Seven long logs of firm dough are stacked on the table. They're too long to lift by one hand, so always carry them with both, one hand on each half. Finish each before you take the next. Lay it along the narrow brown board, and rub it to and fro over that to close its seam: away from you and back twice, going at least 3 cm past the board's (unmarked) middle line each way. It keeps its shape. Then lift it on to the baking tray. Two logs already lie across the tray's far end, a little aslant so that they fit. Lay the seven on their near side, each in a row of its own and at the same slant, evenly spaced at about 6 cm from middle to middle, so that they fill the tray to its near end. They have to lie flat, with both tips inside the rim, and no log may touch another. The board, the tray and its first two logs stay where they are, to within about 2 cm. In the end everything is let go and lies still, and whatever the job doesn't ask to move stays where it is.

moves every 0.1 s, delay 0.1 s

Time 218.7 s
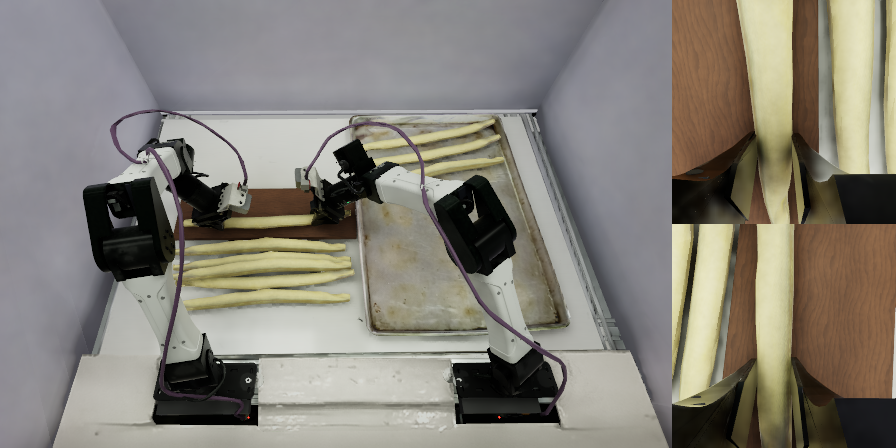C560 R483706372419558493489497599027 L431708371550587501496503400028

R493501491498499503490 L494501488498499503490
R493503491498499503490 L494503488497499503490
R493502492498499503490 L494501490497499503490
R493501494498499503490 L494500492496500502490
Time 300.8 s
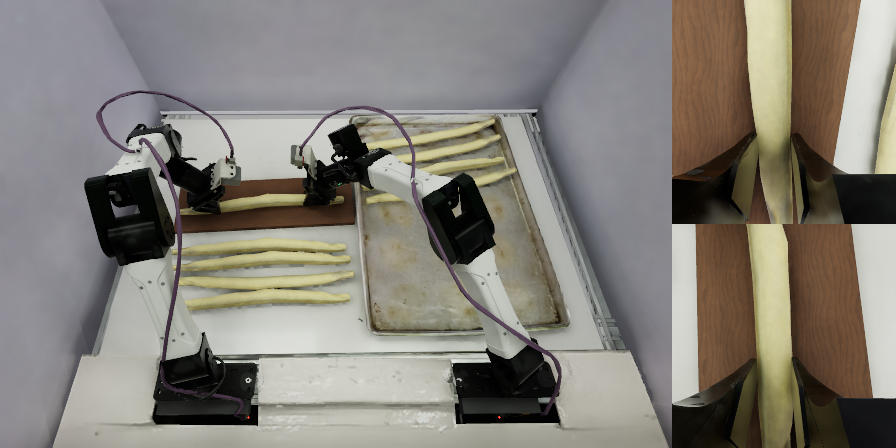C560 R478706387416555500500499600028 L427707382556582507516498401027

L501500504
L501500504
L501500504
L501500504
L501500504
L501500504
L501500504
L501500504
R500502500 L501502503
R500504499501501499490 L501504502503501499490
R500505493 L501504498503502499490
R500504488500502499490 L502504493502502499490
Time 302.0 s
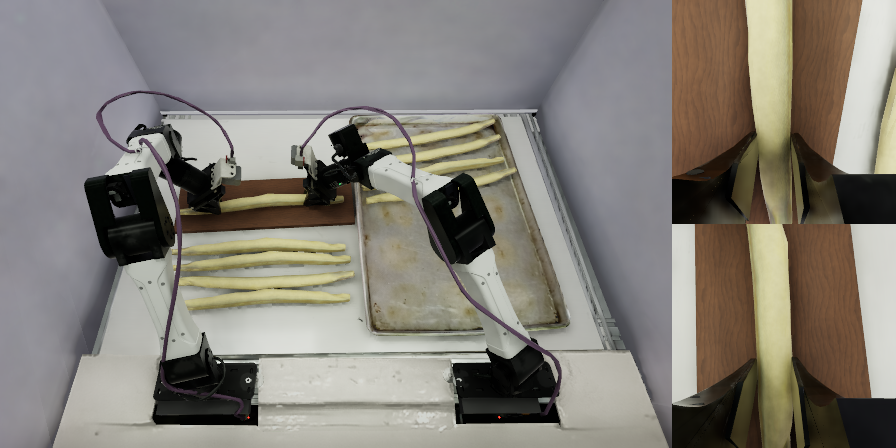C560 R478706388416554501499498600028 L427707382556582508517498401027

R500504482 L502504488502503499490
R500504477498503498490 L502504484501503499490
R500504473496503498490 L501504479499503499490
R499505469494503498490 L501504476498503499490
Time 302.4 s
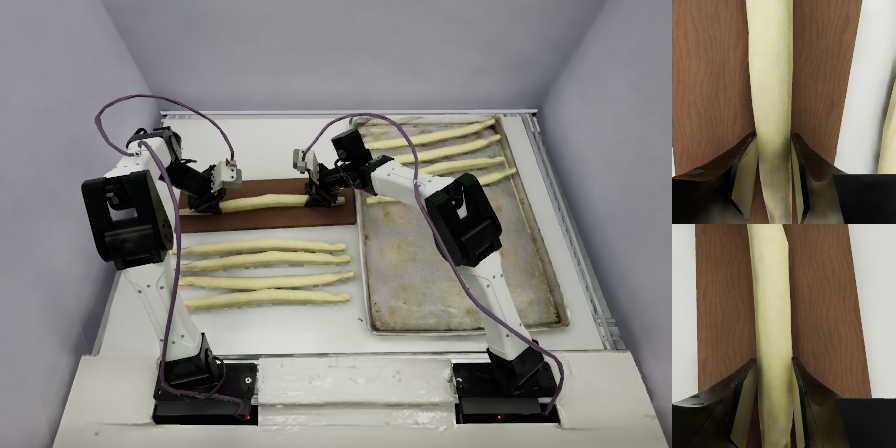C560 R479706386415553505501491600028 L427707382557581512516503401027

R499506468492503498490 L500505473496503500490
R498506468491502498490 L498505471494502501490
R497504470489502498490 L497502471493502501490
R496502471488502498490 L496500471492502501490
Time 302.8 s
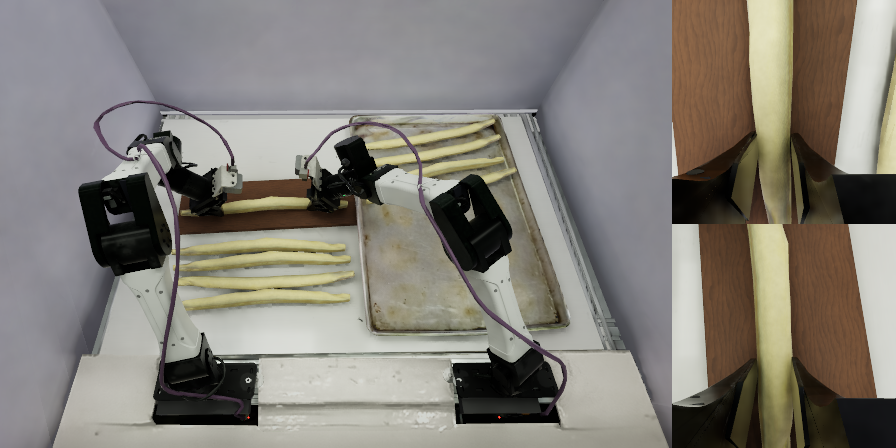C560 R481706384416553510503487599028 L429707381558580514513508401027

R495496474487501498490 L495493474491501502490
R495489477487501498490 L494486477491501502490
R494490478487501499490 L493486477491501502490
R493491481488501499490 L493486479492501502490
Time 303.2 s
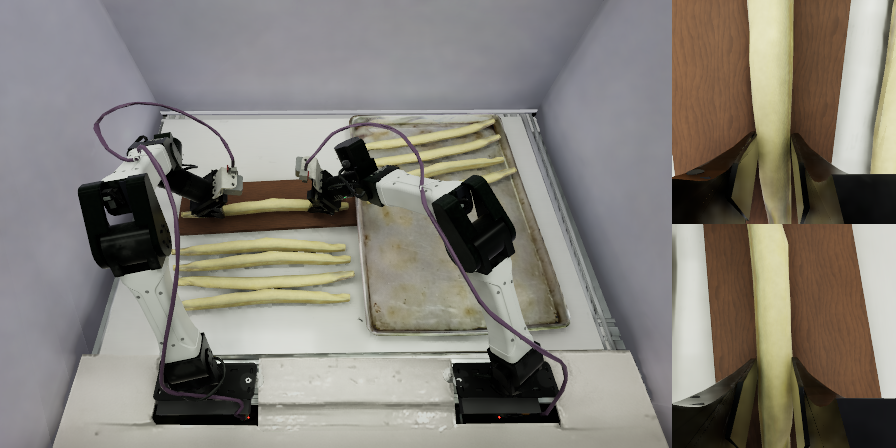C560 R481705381416554509504489599028 L430707379559580512513505401027

R492492487492501500490 L491486487496501503490
R491492490494501501490 L490486490498502504490
R491492491495501501490 L490486492498502504490
R490492492495501501490 L490486492499502504490
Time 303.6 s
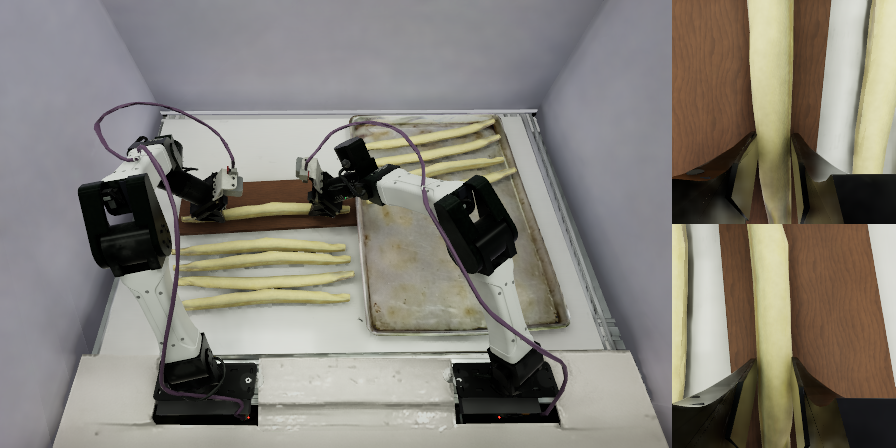C560 R482705379417555507503493600028 L430707376560580509514501401027

R491492493496501501490 L491487493499502503490
R492493495497501501490 L493489495500502503490
R494493497 L495491497501502502490
R495494500 L496493499502502501490
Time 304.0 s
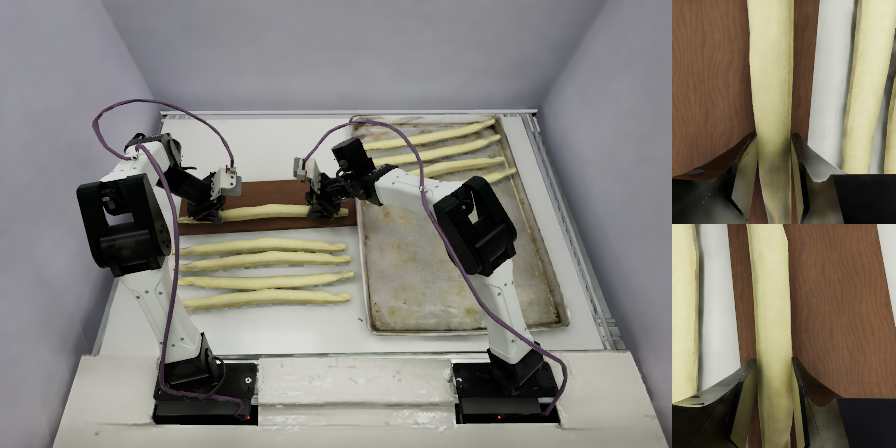C560 R481704377417556505504497600028 L429705374558581506513497401027

R497494502 L498494501503502501490
R498494503 L500494502504502501490
R500495503 L500495503504502501490
R500496503 L501497503503501500490
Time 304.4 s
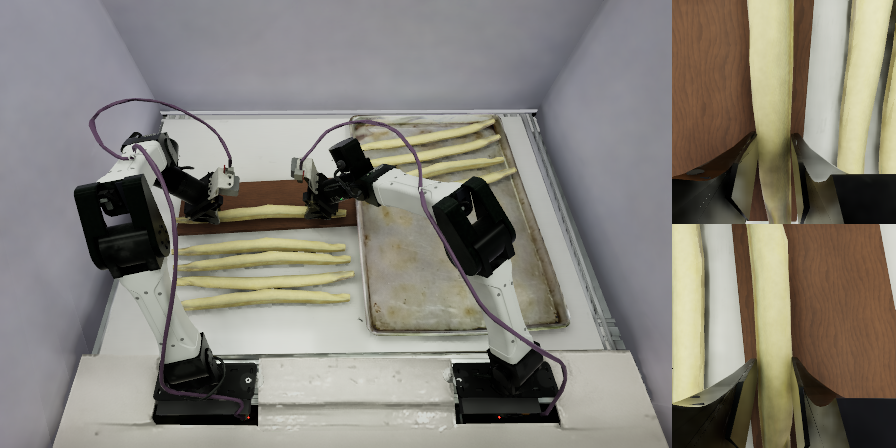C560 R479704376417556505504498600028 L428704374557582506513497401027

R501499503 L501500503
R501500502 L501502503
L501502502
L501502502
L501502502
L501502502
L501502502
L501502502
L502502501
L501502501
L501502500
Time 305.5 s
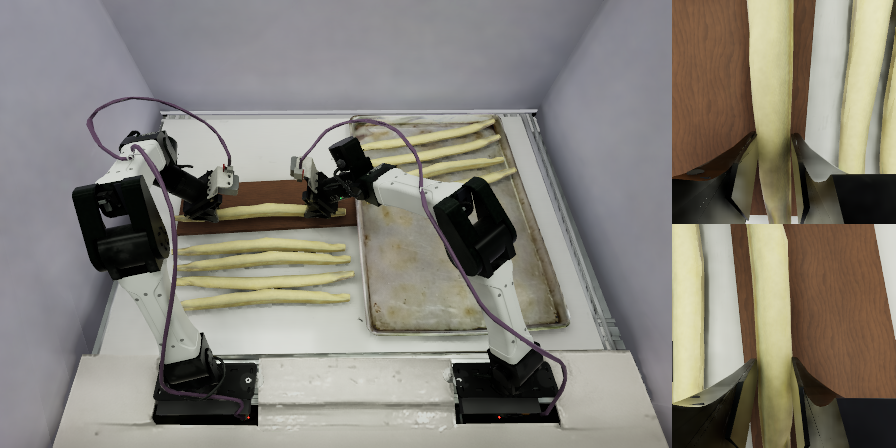C560 R479703377417555505504497600028 L427703374557582507513499401027

L501502499
L501502499
R499501498 L501502499
R499501498 L501502499
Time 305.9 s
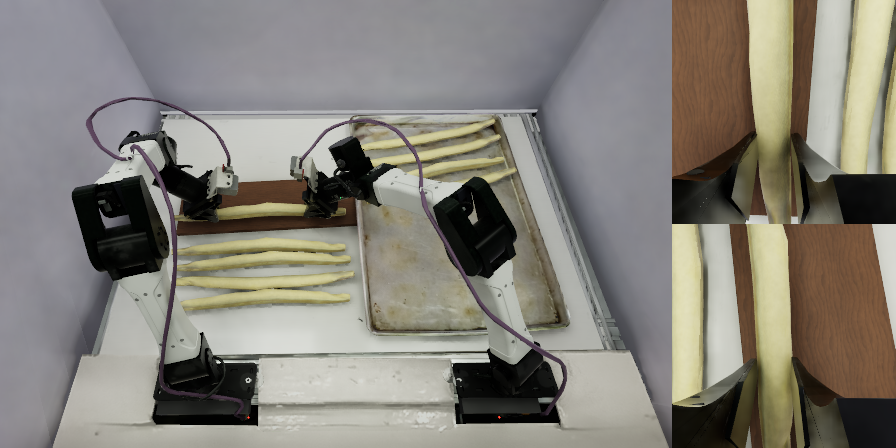C560 R479703377417555506504496600028 L427703374557582507513500401027

R499501498 L501502499
R504510497497497500490 L505508497498499499490
R508518495496495500490 L509514496498498499490
R508521495496495500490 L509516496498498499490
R506522495496496500490 L507515498498498500490
R503515505497496501490 L504503508
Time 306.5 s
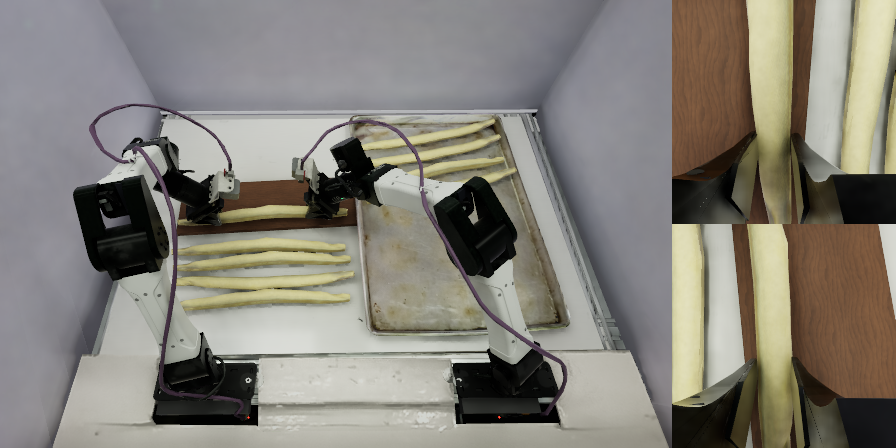C560 R480704377417556505504497600028 L428706374559580508513500401027

R501509514498497501490 L502494517498498502490
R500508529498497501490 L501493531498498502490
R500509539498497500490 L500495543
R501514538496497499490 L502502542497499501490
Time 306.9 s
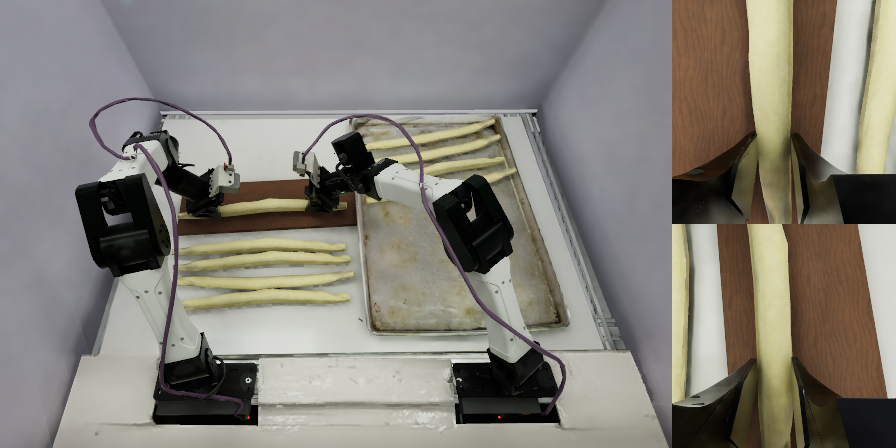C560 R480702383416554506503494600028 L428704380558581511513504401027

R503518530494497497490 L504507533494498500490
R504519521493496497490 L505508524493498500490
R504517516493496497490 L505506518493498500490
R505516509494497497490 L506504512493499500490
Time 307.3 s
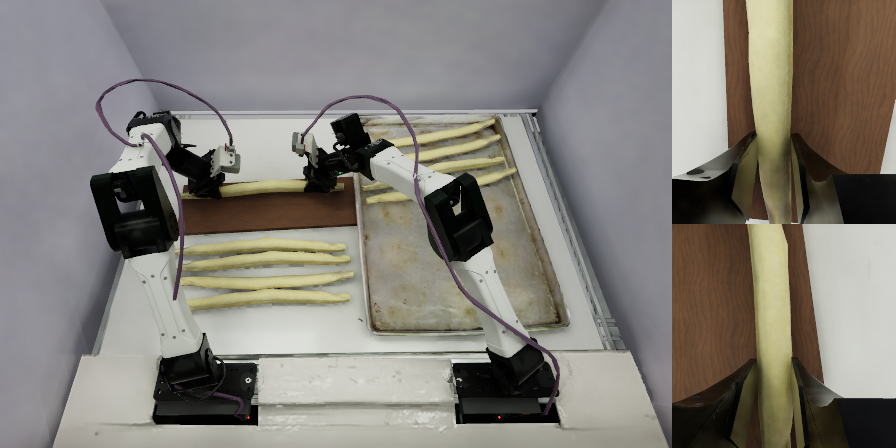C560 R478702396416553507503492600027 L426704393558581513513506401027

R506517504493497497490 L507505507493499500490
R506519501493497497490 L507507505493499500490
R505523498494497498490 L506511501493498500490
R506527496494497498490 L506514499494499500490
